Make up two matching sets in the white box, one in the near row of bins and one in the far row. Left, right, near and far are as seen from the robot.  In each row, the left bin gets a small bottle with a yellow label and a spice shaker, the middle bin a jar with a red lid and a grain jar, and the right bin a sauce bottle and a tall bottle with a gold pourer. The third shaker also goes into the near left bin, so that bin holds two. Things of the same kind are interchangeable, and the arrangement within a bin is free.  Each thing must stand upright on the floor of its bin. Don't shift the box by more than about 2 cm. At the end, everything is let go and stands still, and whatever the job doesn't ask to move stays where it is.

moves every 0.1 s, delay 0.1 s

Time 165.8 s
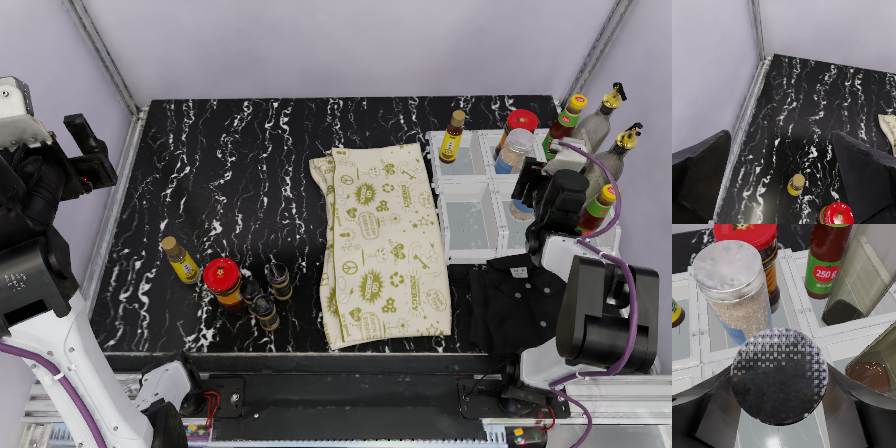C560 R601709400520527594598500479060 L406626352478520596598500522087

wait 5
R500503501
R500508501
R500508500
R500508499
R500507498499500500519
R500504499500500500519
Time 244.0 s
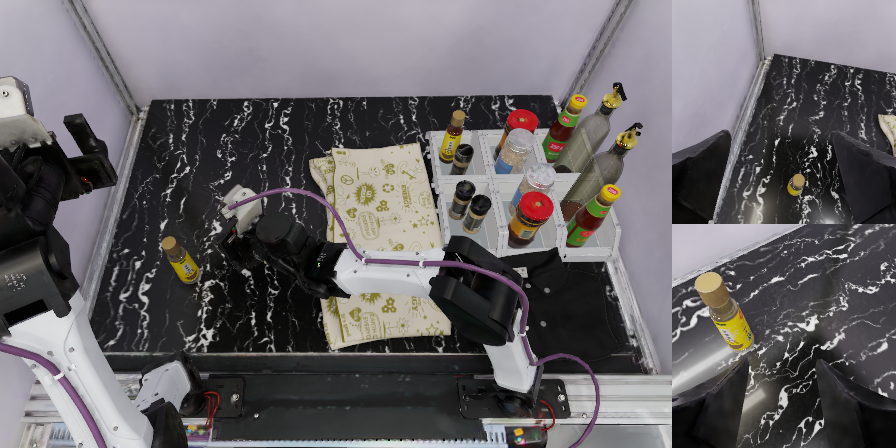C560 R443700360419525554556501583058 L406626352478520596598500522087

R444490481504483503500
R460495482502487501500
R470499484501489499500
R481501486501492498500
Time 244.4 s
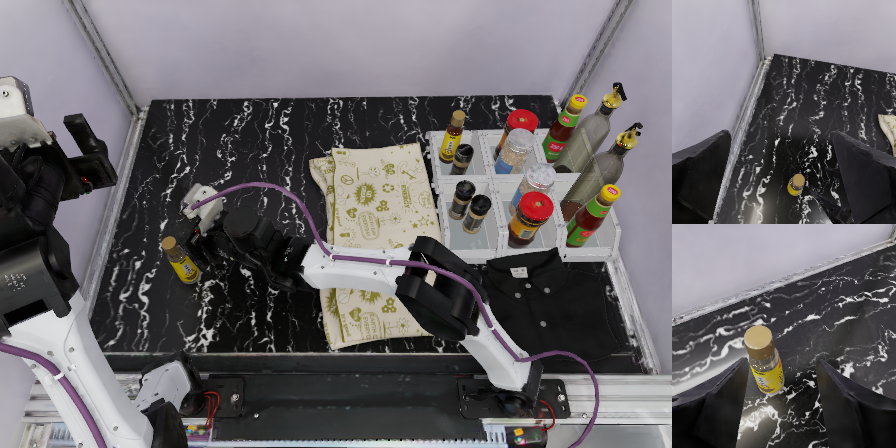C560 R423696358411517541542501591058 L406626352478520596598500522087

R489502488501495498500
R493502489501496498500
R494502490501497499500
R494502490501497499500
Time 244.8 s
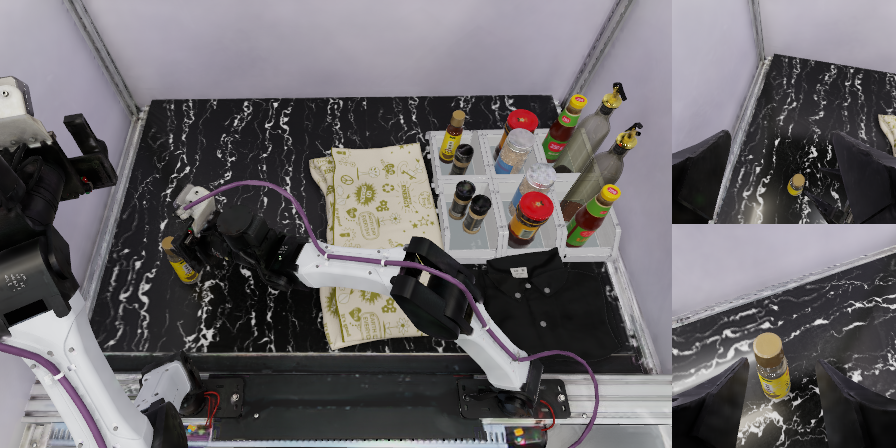C560 R421696357409517538539500592058 L406626352478520596598500522087

R494502490501497499500
R494501491
R496501494
R498499498
hold
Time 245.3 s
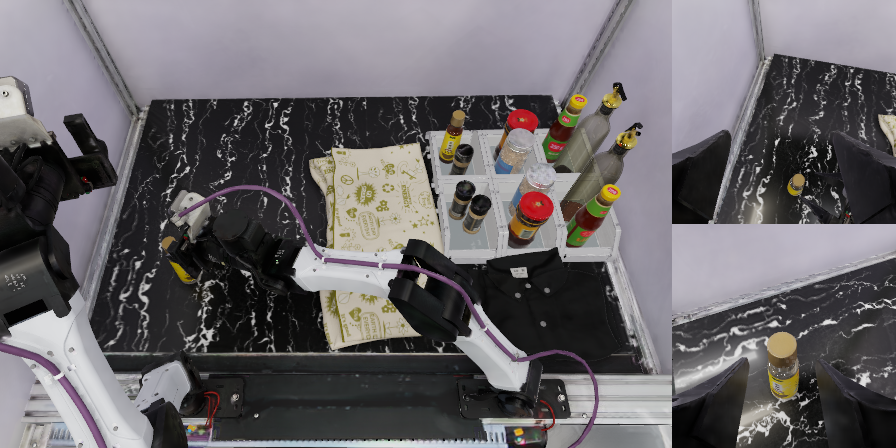C560 R419697354408518536536499593058 L406626352478520596598500522087

R501499503
R501499502
R501500502
R501500502
R501500502
R501500502
R501500502
R501500502
R496505503
R491510504
R485516505
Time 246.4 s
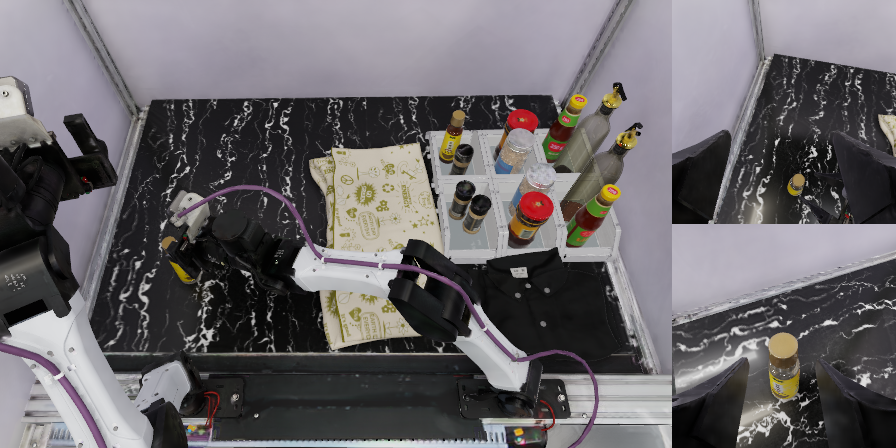C560 R419697354408518536536499593058 L406626352478520596598500522087

R482520506
R483518506
R485514506
R488507504
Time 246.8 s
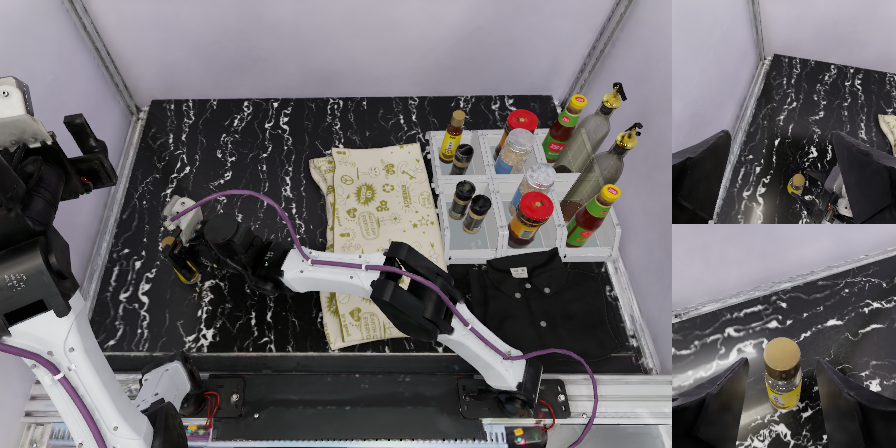C560 R414704356409519536536499593058 L406626352478520596598500522087

R490503503
R494500502500500501492
R497499501500500501492
R498500500500500500490
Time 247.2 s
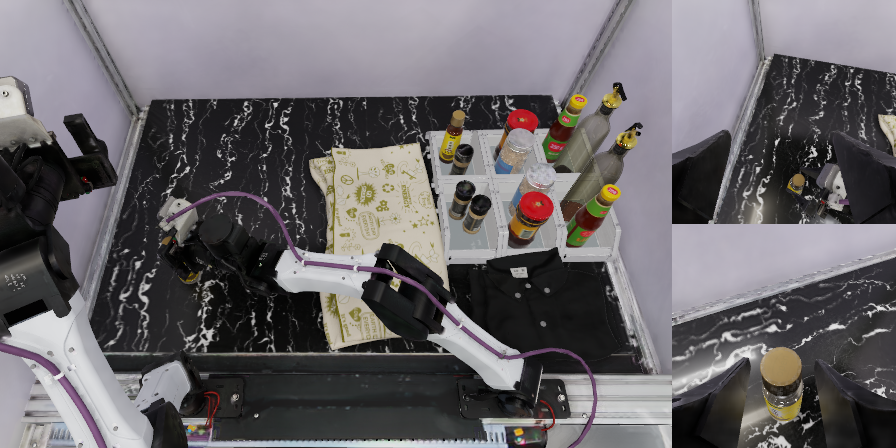C560 R411706357408518536536499593053 L406626352478520596598500522087

R499500500500500500495
R499500500500500500492
R499501499500500500495
R499501499500500500493
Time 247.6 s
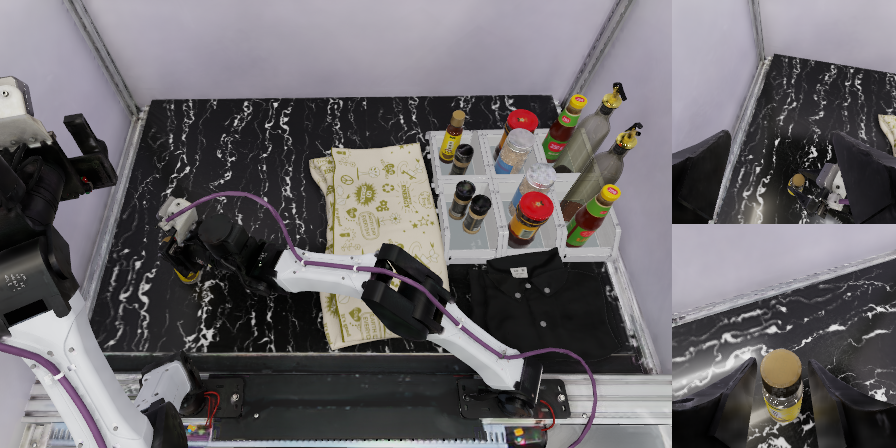C560 R411706357408518536536499593045 L406626352478520596598500522087

hold
R499500499500500500460
R499500499500500500462
R499500499500500500472
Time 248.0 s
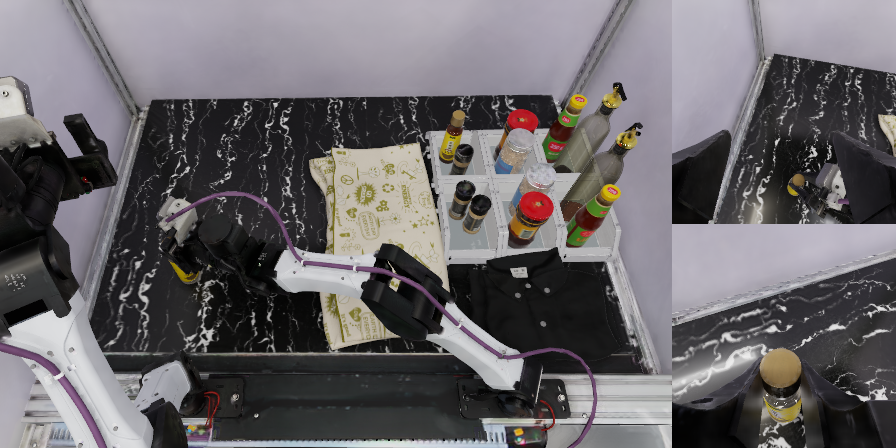C560 R411706357408518536536499593029 L406626352478520596598500522087

R499499499500500500472
R500499499500500500472
R503486501500500501490
R506472502501500503490
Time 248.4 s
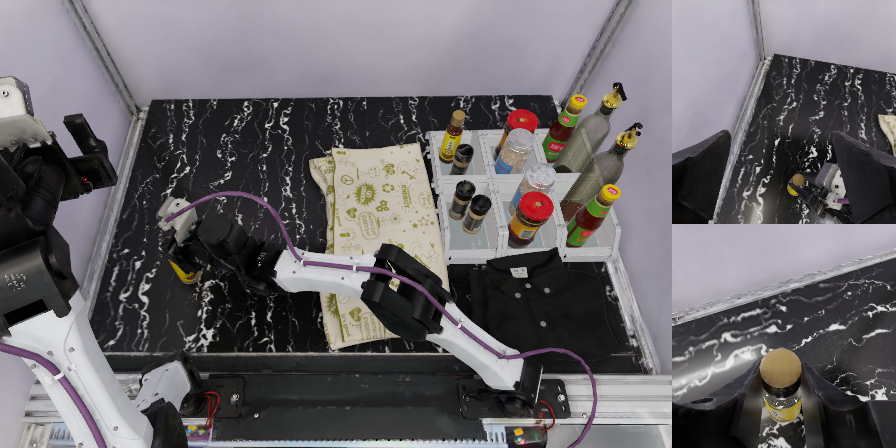C560 R411706357408519536536499593029 L406626352478520596598500522087

R513458504
R519443506
R530439506
R536435506501500504490
R538434508503500506490
R530436508504501508490
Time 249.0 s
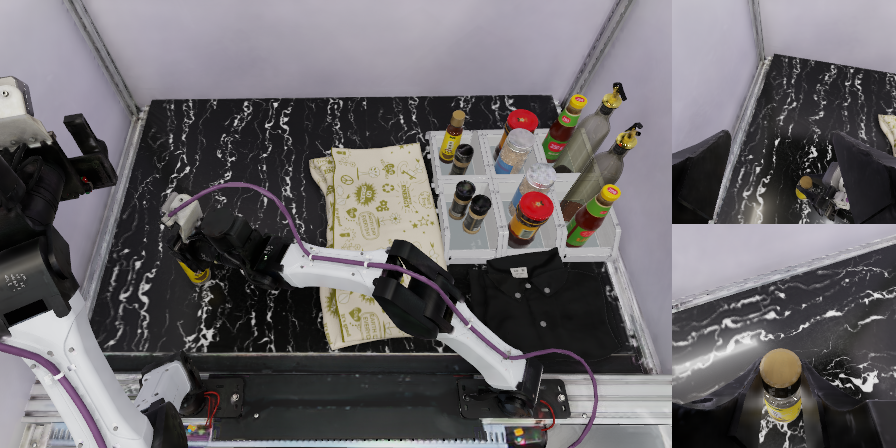C560 R417703357410525535536500593029 L406626352478520596598500522087

R525443506504500509490
R522451502504500508490
R522458500503499507490
R520456502504499508490
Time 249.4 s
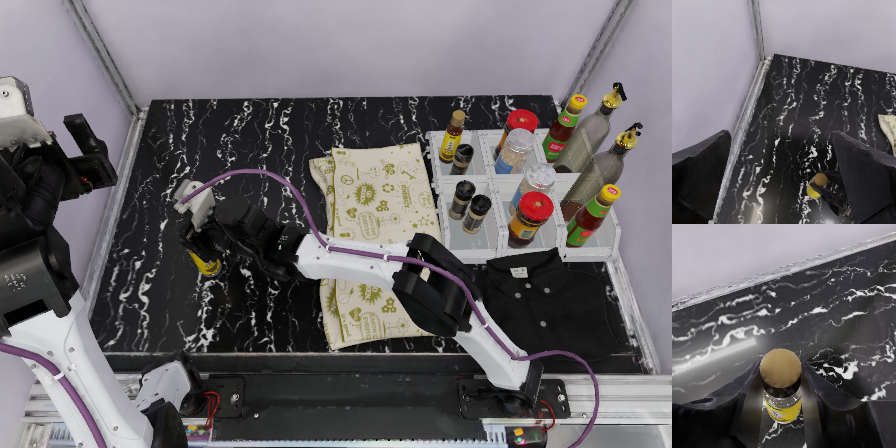C560 R423699358410526535536500593029 L406626352478520596598500522087

R519452504504500509490
R518449505505500509490
R518448504505500509490
R517450503505500509490
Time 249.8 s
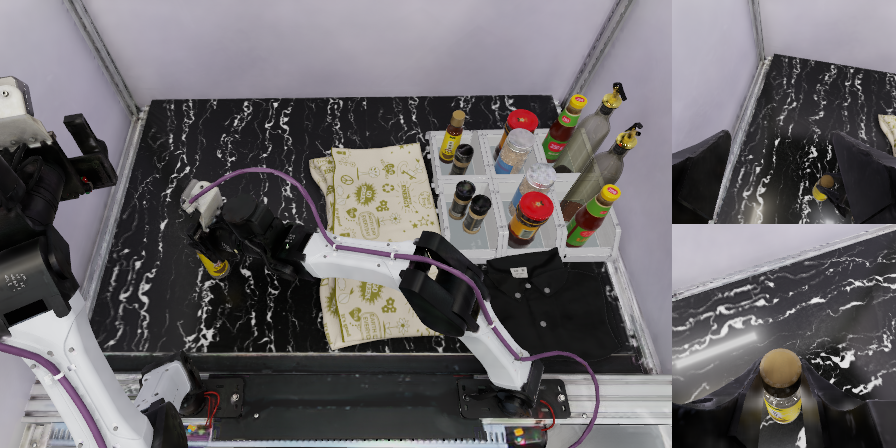C560 R426699359410528535536500593029 L406626352478520596598500522087

R515453502505500509490
R513456502505500509490
R510458503505500509490
R509458503504500509490
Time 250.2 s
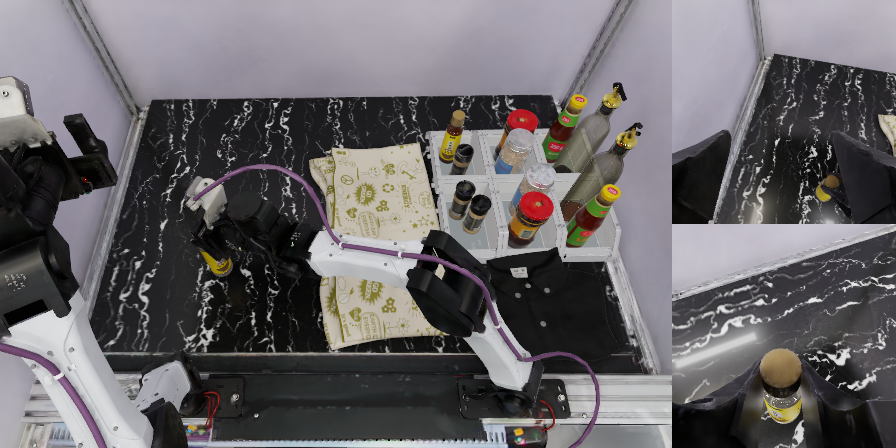C560 R428697359410527535536500593029 L406626352478520596598500522087

R509456504505500509490
R509455504505500509490
R508457503505500509490
R504461502504500509490
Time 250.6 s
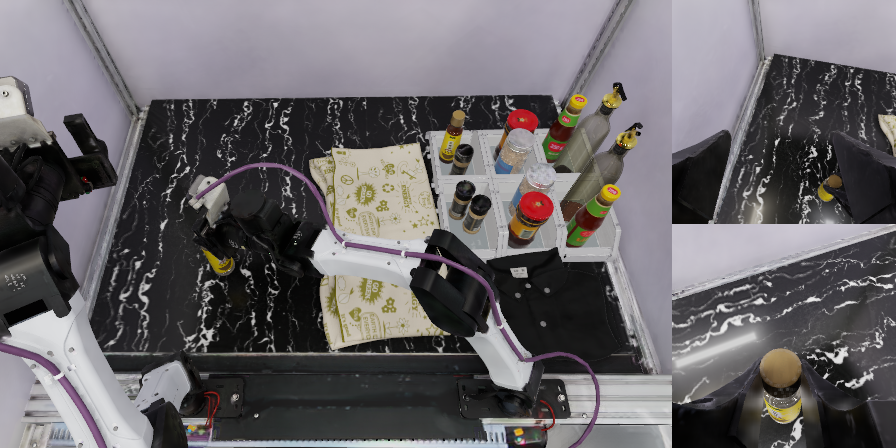C560 R430695359410526535536500593029 L406626352478520596598500522087

R501472500503500507490
R498487498502500504490
R498501499
R498509499
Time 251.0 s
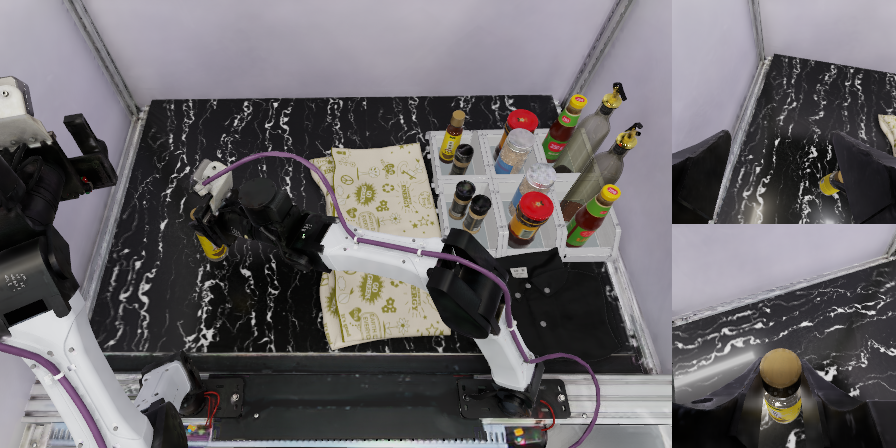C560 R431684360408517536536499593029 L406626352478520596598500522087

R498510499
R498510499
R499510500
R499510501
R499509501
R499509501
R499509501
R499509501
R499509500
R499508500
R500507500
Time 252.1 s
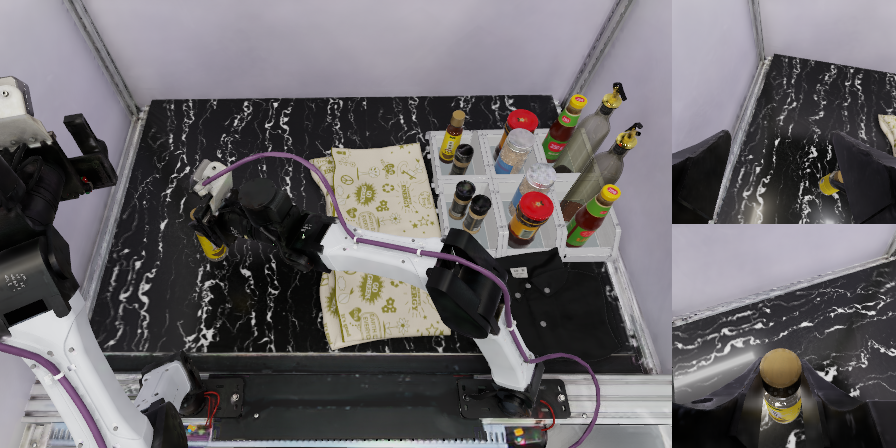C560 R430684360408517536536499593029 L406626352478520596598500522087

R500504500
hold
hold
hold
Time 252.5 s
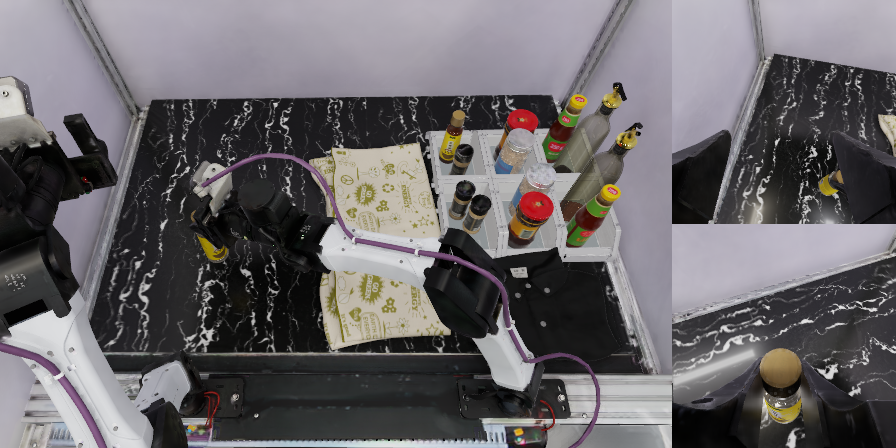C560 R430686360408518536536499593029 L406626352478520596598500522087

R508498501500501500490
R515497502500503500490
R529493504500506500490
R539480505501509503490
R555458510503513506490
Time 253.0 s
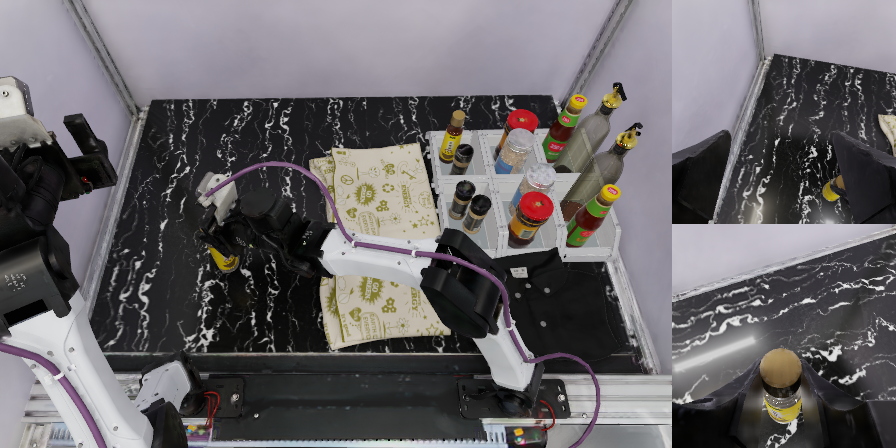C560 R434696359410527536537500593029 L406626352478520596598500522087

R566439516505517510490
R574432519506519512490
R577438520506521511490
R577450519505521510490
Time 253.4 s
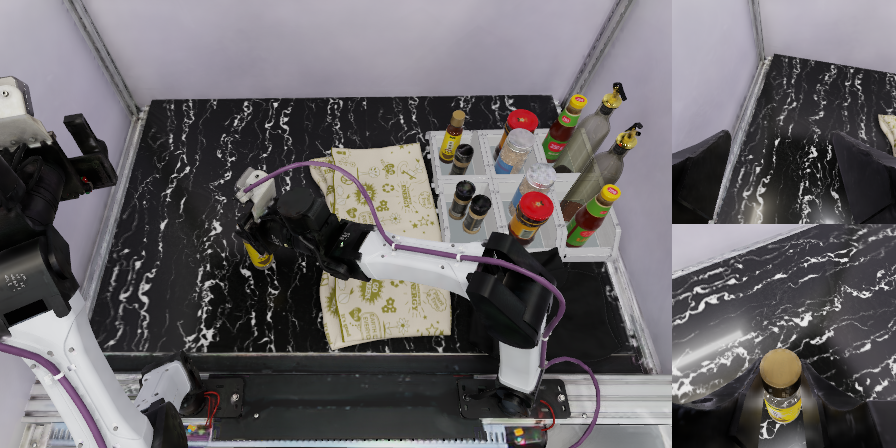C560 R453690361416527547548498588029 L406626352478520596598500522087

R577461518504521508490
R577469517503521506490
R578472517503521506490
R580474516503521505490
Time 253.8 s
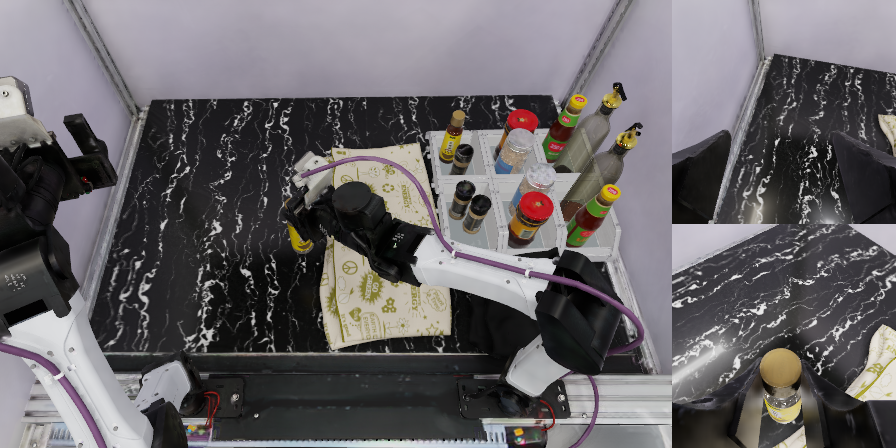C560 R476682366425523562563498577029 L406626352478520596598500522087

R581479514502521504490
R582483513501521503490
R581487512500521502490
R581490511500521502490
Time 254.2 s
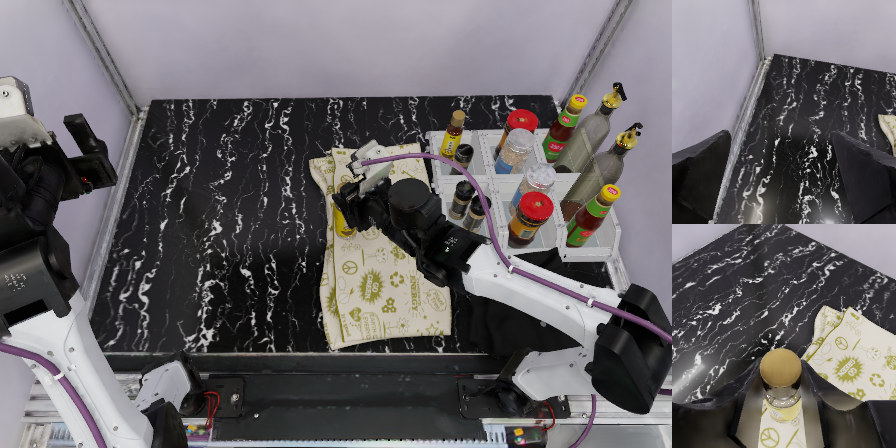C560 R500677370437519576577498564029 L406626352478520596598500522087

R580492511500520501490
R580494510499520501490
R579494509499519501490
R577496507499518501490
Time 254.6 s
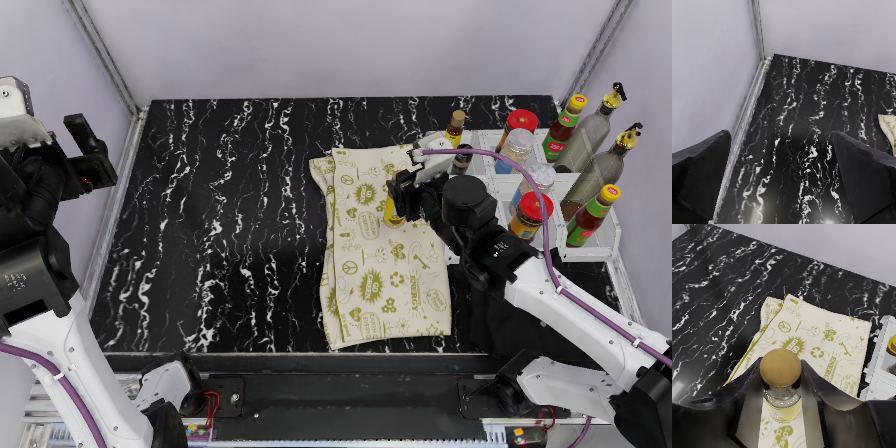C560 R525674375455517588589498546029 L406626352478520596598500522087

R574498506499516500490
R566503504498513500490
R559507504498511500490
R545514502499508500490
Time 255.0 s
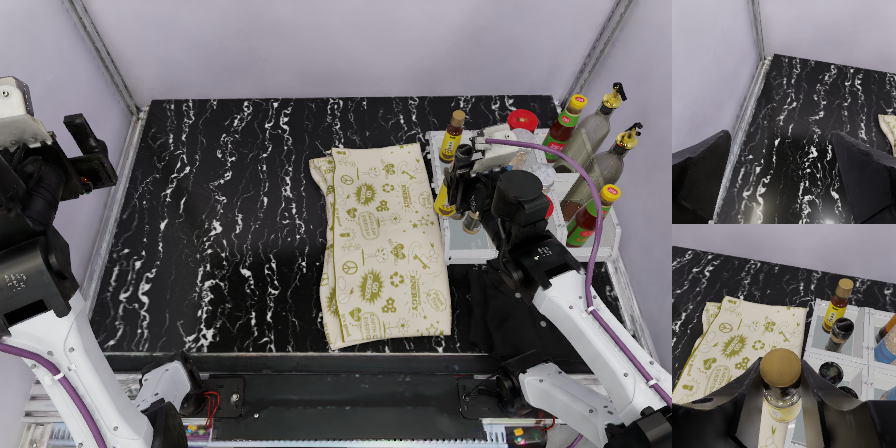C560 R550672378475517595597499525029 L406626352478520596598500522087

R535518501499505499490
R518519499
R508514500
R501502500505498501490
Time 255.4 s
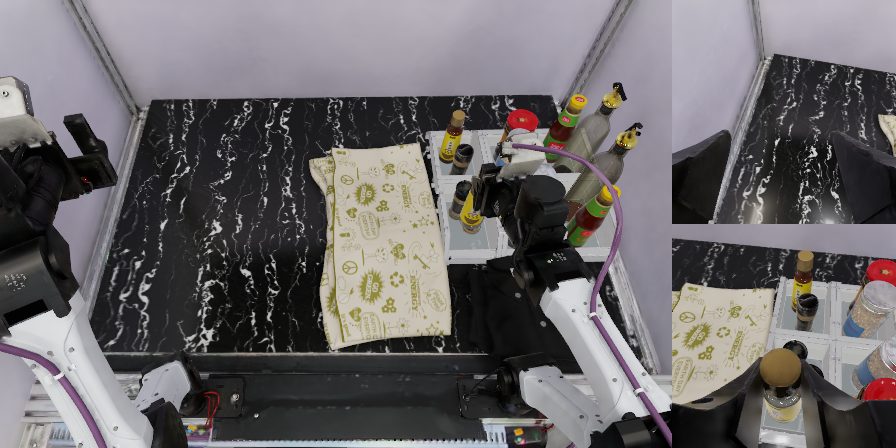C560 R562681379484523596599500517029 L406626352478520596598500522087

R498492501507498501490
R499484502508499501490
R499482502508499501490
R500484502507499501490
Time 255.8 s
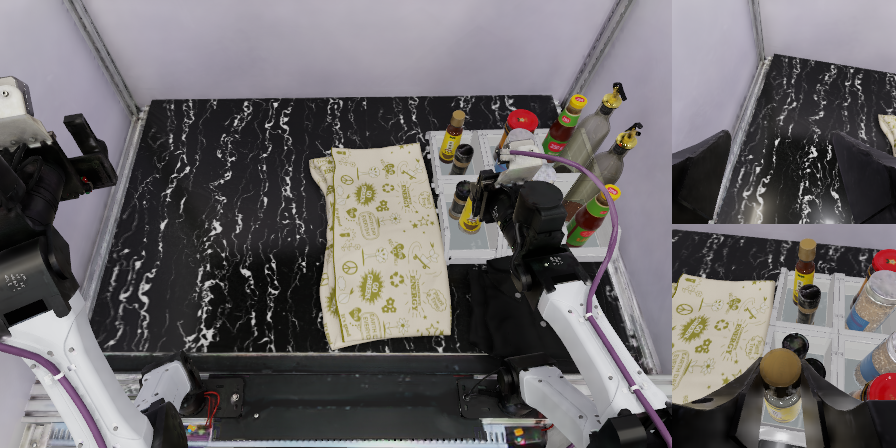C560 R562684379483523596598500518029 L406626352478520596598500522087

R500486501506499501490
R500488501505500500490
R500492501503500500490
R500497501
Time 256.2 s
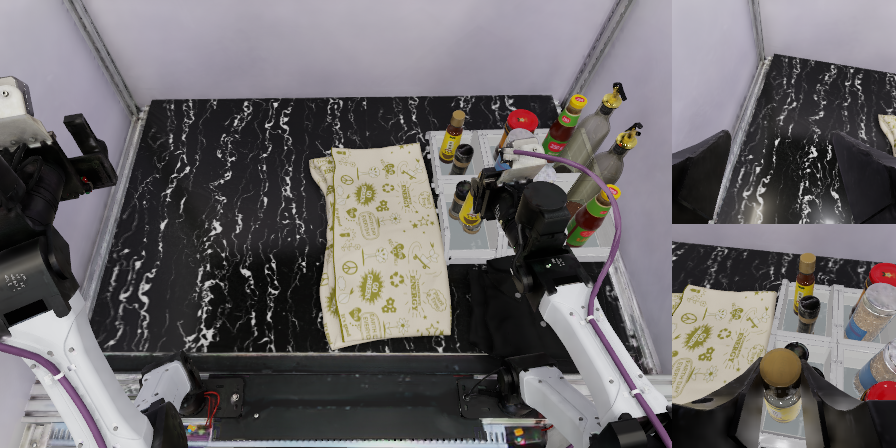C560 R562680379482519597598500518029 L406626352478520596598500522087

hold
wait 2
R499504500
R498507499
R498515499
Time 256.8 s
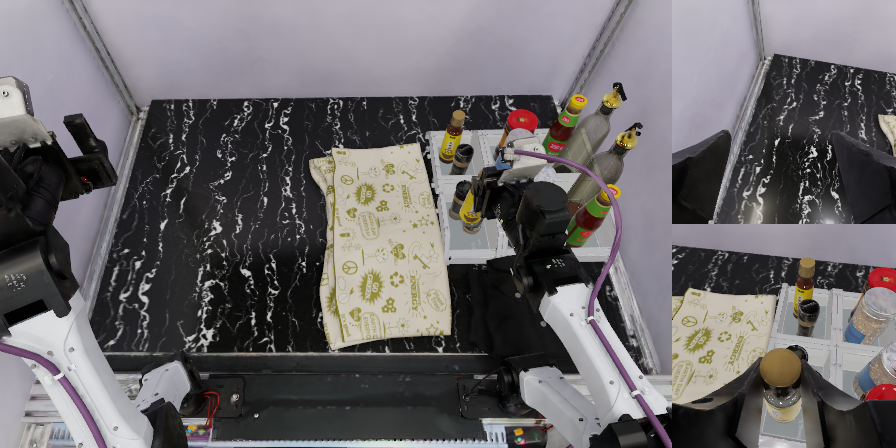C560 R562680379482518597598499518029 L406626352478520596598500522087

R499524500
R499532500
R499534501
R499533502
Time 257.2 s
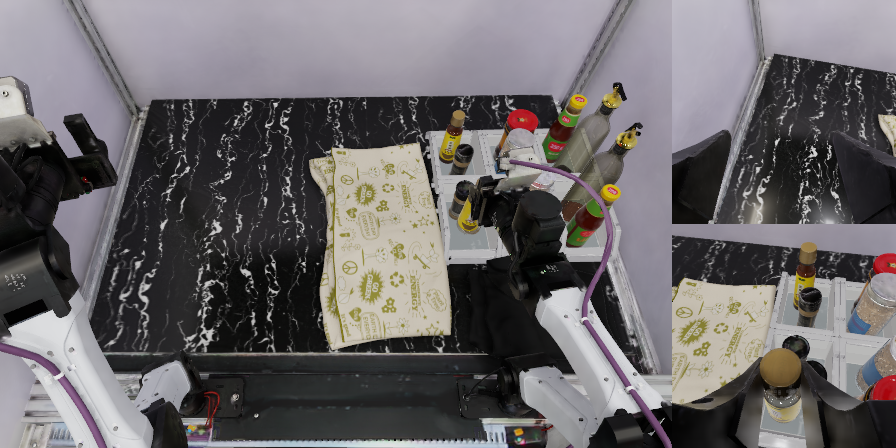C560 R562687378482519596598499518029 L406626352478520596598500522087

R498528503
R498522503
R498509503503500501490
R498506503503500501490
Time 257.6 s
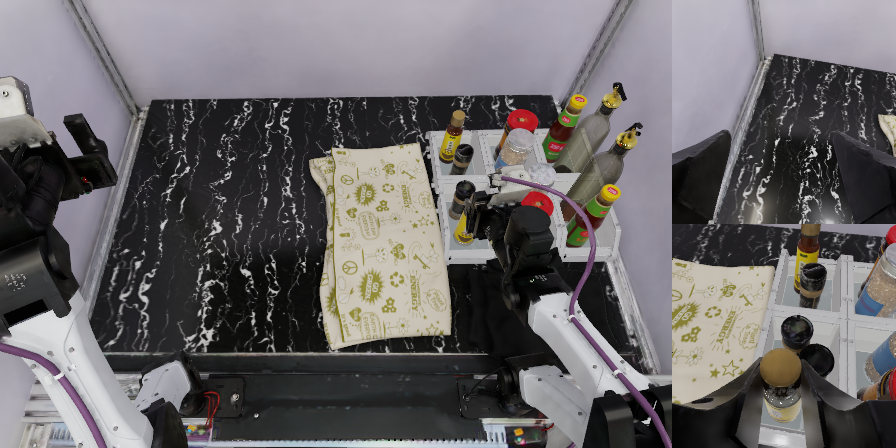C560 R562698378482521596598500518029 L406626352478520596598500522087

R498506503
R498510502
R498514501
R498512500
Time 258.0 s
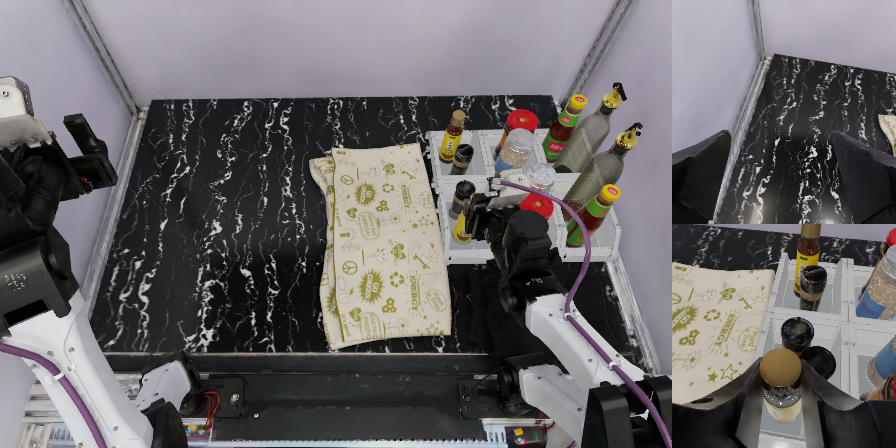C560 R562699379482518597598499518029 L406626352478520596598500522087

R498511501
R498510501
R498511501
R499509500
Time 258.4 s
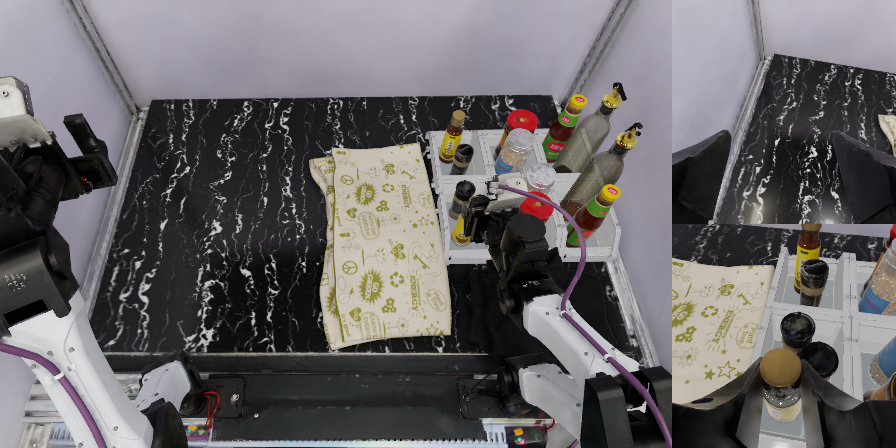C560 R562702379482518597598499518029 L406626352478520596598500522087

R499506500
R499503500
R498503500
R498504499
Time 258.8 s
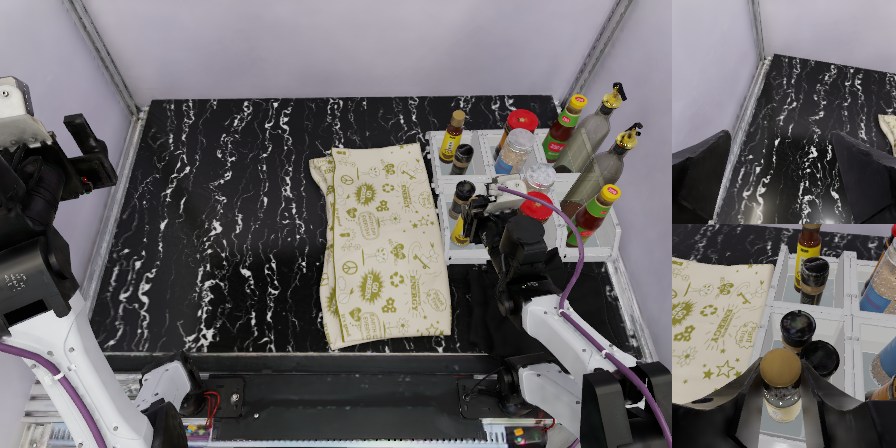C560 R562703379482517597598499518029 L406626352478520596598500522087

R499505499
R499505499
R499505499
R499503500
hold
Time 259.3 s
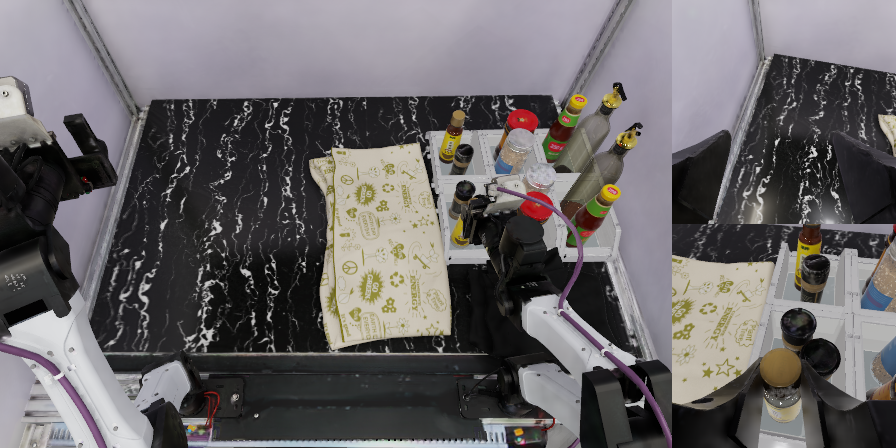C560 R562704379482518597598500519029 L406626352478520596598500522087

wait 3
R500503500
R500508500
R500508500
R501506500
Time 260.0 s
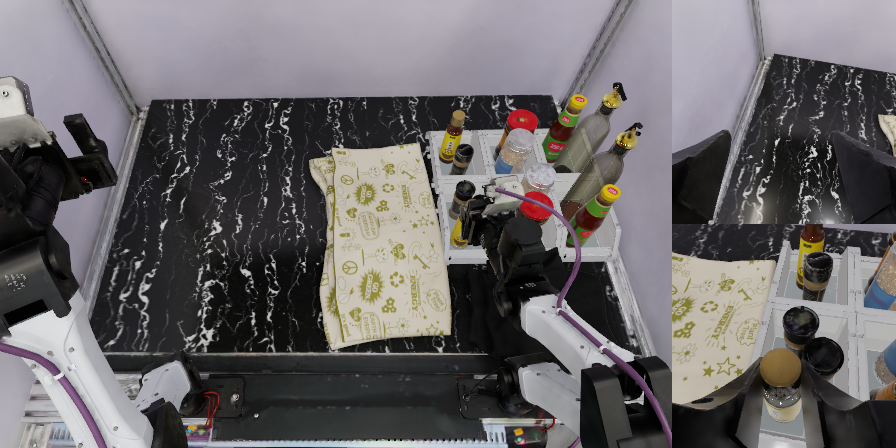C560 R561704379481518597598499519029 L406626352478520596598500522087

R501500501501501500519
R502501500500501500519
R501501500500501500518
R502506498
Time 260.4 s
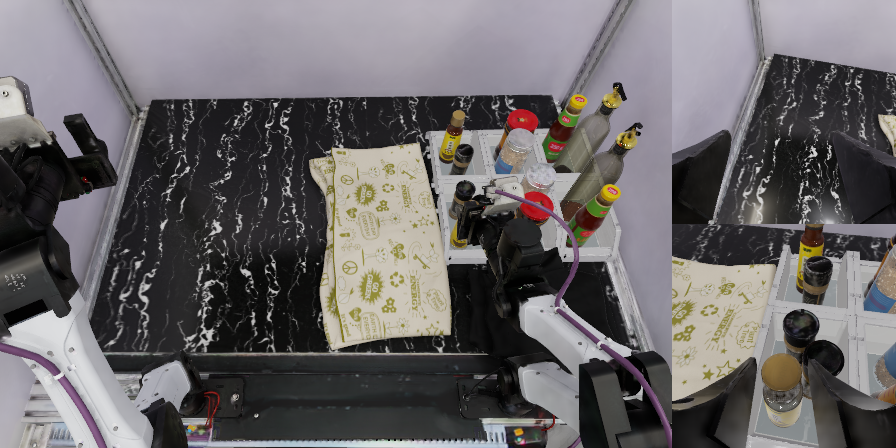C560 R561704380481515597598499519046 L406626352478520596598500522087

R502510497496501499500
R501511497496500499500
R501511497496500499500
R501502495496500499500
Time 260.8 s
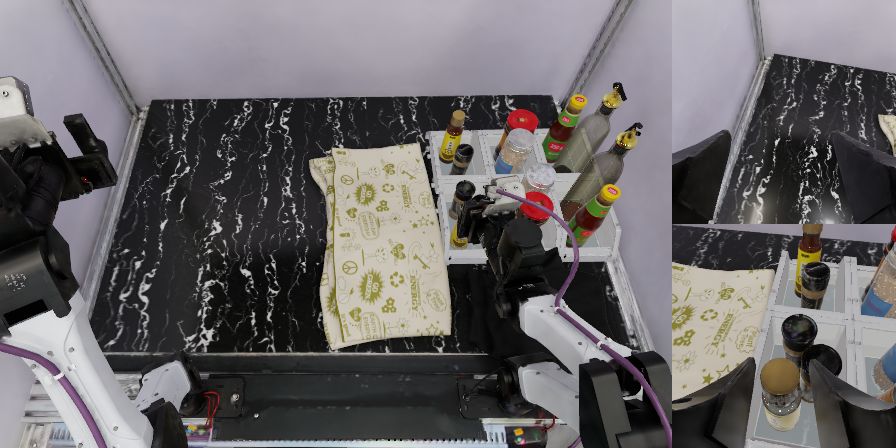C560 R561703380482514597598499518047 L406626352478520596598500522087

R501492493496500499500
R502483491497500499500
R502473491
R501467492
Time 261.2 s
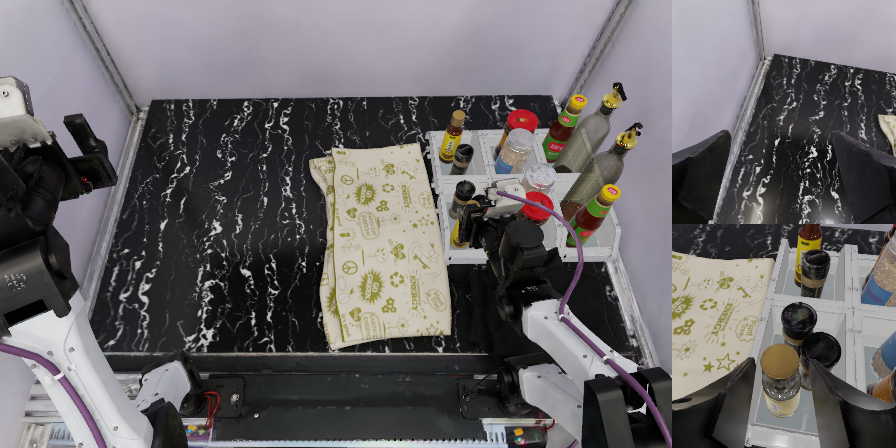C560 R562703377482518597598499518047 L406626352478520596598500522087

R502467491
R503464486499500500506
R503459481498500500506
R504459475498500500521
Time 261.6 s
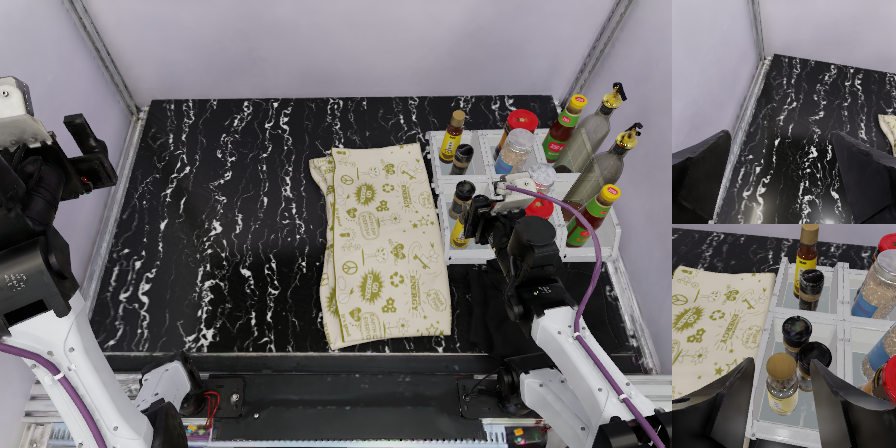C560 R562693374482516597598499518050 L406626352478520596598500522087

R505461472498500500517
R505472472496500499525
R505481474495500499514
R504486479494500499514
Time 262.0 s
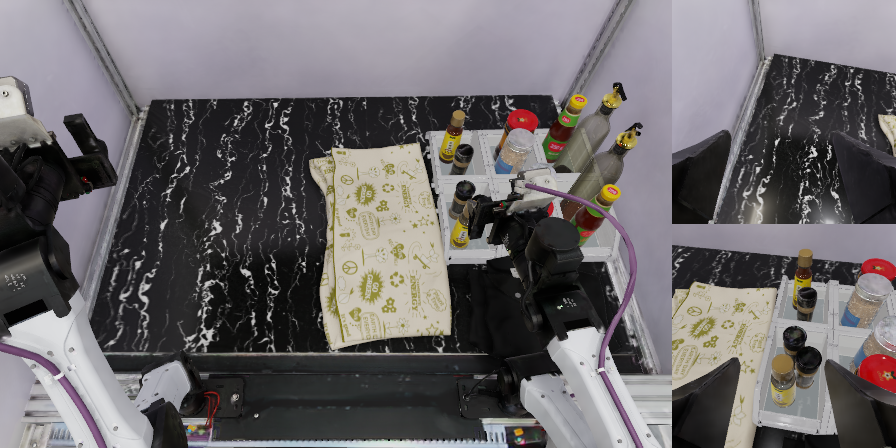C560 R564680367482513598598499518077 L406626352478520596598500522087

R504488483495500499505
R502490489497500500500
R502492493
R501493496
